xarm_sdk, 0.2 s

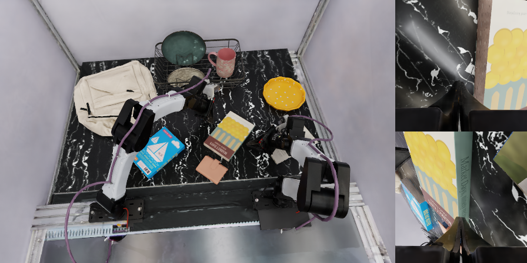R 222 -229 47, 53 54 -66, -44 -49 -75, 0. L 358 -85 24, 11 -62 -77, -58 -68 46, 0. Camera -188 -5 932, 48 -1 -88, -7 -100 -2
right.set_servo_cartesian([221.6, -229.4, 46.6, -131.1, -1.4, -43.5])
right.set_gripper_position(0)
left.set_servo_cartesian([357.6, -85.0, 24.0, 149.3, -25.8, -26.0])
left.set_gripper_position(0)

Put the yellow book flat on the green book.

right.set_servo_cartesian([226.0, -226.9, 34.5, -130.9, -1.8, -43.3])
left.set_servo_cartesian([354.2, -87.0, 20.9, 149.4, -25.7, -25.7])
